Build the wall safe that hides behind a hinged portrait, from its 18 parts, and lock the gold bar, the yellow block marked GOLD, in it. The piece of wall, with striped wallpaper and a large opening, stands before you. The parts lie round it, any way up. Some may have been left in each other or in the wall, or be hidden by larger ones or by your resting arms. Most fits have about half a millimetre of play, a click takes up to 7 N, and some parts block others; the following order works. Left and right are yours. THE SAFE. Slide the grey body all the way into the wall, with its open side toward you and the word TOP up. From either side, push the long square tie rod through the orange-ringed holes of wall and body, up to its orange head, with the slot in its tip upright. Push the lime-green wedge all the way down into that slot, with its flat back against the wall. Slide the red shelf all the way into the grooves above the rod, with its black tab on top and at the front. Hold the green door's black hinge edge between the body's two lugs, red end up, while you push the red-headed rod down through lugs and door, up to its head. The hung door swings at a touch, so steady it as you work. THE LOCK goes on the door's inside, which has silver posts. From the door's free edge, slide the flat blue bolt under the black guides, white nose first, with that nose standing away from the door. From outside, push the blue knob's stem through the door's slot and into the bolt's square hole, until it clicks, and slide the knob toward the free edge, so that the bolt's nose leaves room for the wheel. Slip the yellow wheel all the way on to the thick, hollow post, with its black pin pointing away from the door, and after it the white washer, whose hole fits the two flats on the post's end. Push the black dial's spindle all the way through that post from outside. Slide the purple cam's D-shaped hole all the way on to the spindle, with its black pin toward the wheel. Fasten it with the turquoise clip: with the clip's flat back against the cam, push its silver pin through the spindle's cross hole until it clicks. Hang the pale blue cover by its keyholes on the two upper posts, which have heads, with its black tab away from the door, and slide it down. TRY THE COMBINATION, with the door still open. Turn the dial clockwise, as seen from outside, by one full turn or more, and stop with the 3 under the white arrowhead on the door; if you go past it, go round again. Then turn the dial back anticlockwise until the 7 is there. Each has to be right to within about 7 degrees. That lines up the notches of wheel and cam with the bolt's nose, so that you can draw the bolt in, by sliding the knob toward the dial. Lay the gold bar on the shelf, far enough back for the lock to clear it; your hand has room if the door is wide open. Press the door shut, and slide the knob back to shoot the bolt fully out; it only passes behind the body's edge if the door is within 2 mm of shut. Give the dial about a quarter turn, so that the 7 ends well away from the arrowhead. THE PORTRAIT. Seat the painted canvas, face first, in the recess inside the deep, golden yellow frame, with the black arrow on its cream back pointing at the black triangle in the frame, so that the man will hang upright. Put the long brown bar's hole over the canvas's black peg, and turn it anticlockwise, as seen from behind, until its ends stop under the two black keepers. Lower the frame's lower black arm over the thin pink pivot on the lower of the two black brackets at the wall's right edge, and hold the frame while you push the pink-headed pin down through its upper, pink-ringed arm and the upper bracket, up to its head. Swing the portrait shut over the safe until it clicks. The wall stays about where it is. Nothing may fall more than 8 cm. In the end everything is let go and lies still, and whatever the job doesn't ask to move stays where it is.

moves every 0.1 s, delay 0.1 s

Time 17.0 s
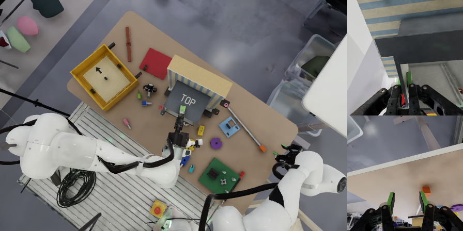C583 R634807242470587538421500438050e553707168 L508750290522498598501600502006e389696246

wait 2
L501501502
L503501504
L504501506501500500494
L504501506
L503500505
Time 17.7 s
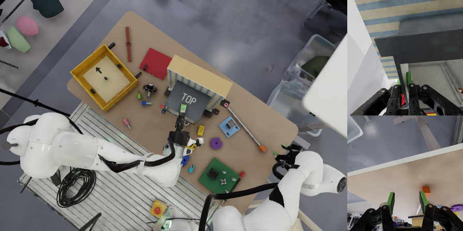C583 R634807242470587538421500438050e553707168 L509750292522497598500600503006e390697247

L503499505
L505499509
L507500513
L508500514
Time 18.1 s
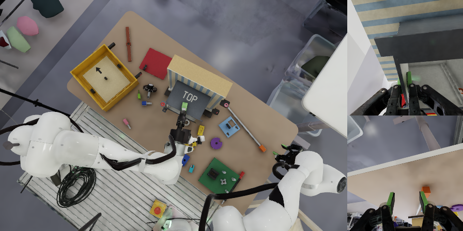C583 R634807242470587538421500438050e553707168 L510750295521497598500600503006e390698248

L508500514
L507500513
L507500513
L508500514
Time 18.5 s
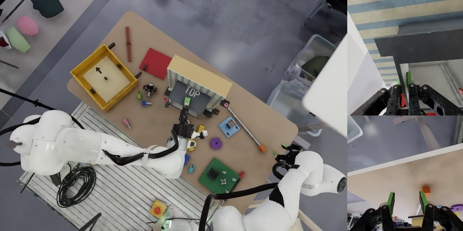C583 R634807242470587538421500438050e553707168 L513750300521497598500600503006e392699249

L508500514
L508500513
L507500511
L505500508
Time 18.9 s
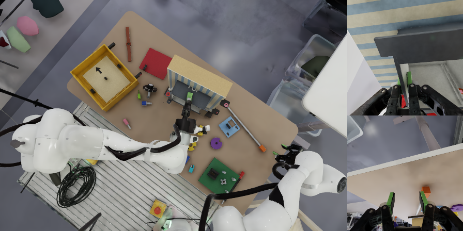C583 R634807242470587538421500438050e553707168 L516750306521497598500600503006e394700251

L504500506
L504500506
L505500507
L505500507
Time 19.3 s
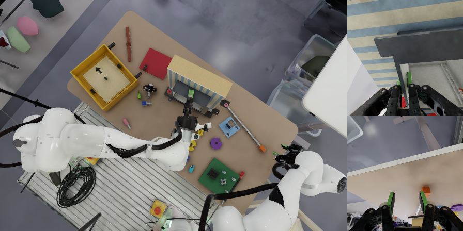C583 R634807242470587538421500438050e553707168 L517750309521497598500600503006e394701252

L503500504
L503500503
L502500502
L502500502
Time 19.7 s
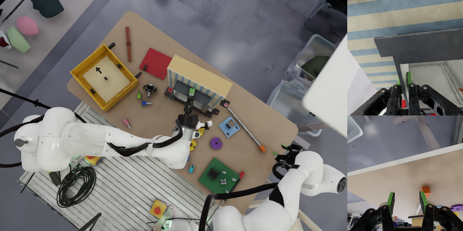C583 R634807242470587538421500438050e553707168 L518750310521497598500600503006e395702252

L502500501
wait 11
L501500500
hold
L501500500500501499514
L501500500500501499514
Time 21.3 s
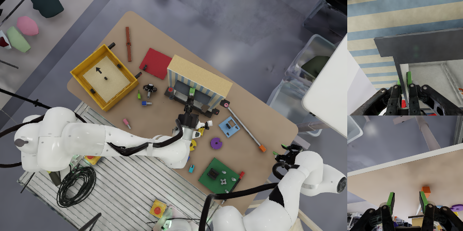C583 R634807242470587538421500438050e553707168 L518750310521497598501600503006e395702252

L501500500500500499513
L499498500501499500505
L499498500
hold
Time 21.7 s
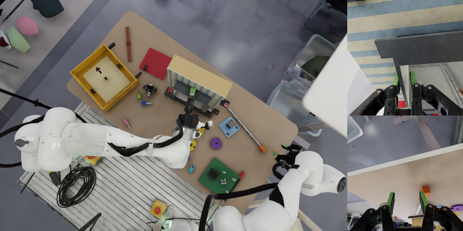C583 R634807242470587538421500438050e553707168 L519750310522497598501600503020e395702252

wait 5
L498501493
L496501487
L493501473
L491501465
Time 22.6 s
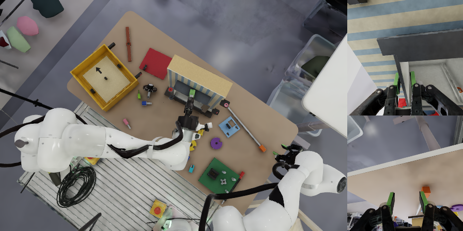C583 R634807242470587538421500438050e553707168 L518750307522496598501600504020e395702251

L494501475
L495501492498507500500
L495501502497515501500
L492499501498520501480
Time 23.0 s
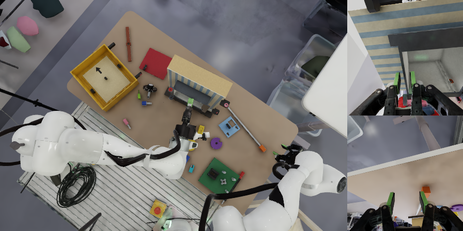C583 R634807242470587538421500438050e553707168 L516750299528497596501600502020e392699249

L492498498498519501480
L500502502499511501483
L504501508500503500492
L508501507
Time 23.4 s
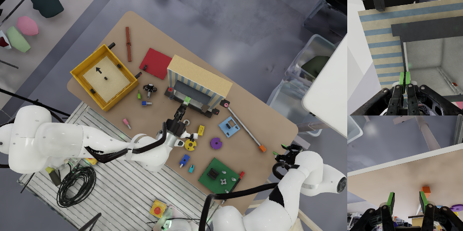C583 R634807242470587538421500438050e553707168 L514750301547500588500600500000e379690252

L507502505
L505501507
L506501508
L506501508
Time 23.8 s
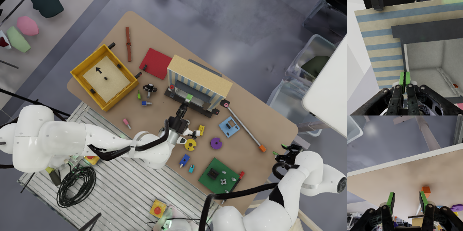C583 R634807242470587538421500438050e553707168 L516750304546499589501600501000e381691252

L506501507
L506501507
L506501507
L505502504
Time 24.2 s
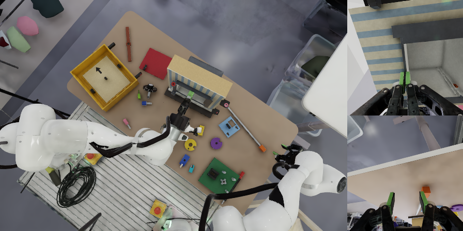C583 R634807242470587538421500438050e553707168 L518750307546499589501600501000e382692253

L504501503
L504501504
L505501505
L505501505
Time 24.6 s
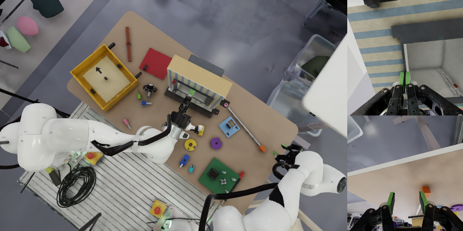C583 R634807242470587538421500438050e553707168 L519750309546499589501600501000e383693254

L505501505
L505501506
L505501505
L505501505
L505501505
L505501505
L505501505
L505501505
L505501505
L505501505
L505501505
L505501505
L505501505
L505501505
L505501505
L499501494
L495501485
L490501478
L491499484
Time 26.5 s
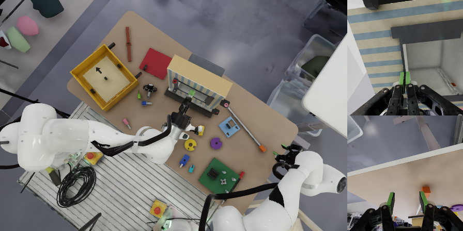C583 R634807242470587538421500438050e553707168 L518750306547499588500600501000e383693254

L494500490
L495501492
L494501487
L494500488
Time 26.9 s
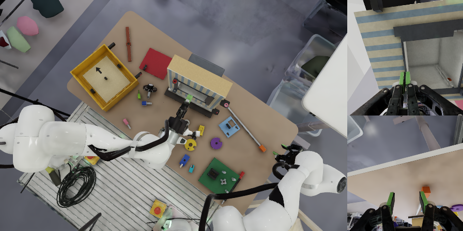C583 R634807242470587538421500438050e553707168 L516750302547499588500600501000e381691252

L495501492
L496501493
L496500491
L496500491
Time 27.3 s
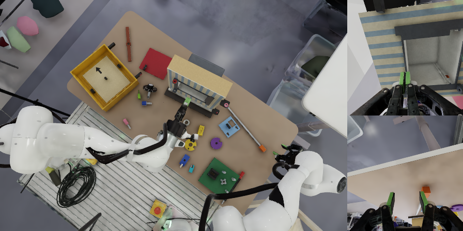C583 R634807242470587538421500438050e553707168 L514750299547499588500600501000e380691251

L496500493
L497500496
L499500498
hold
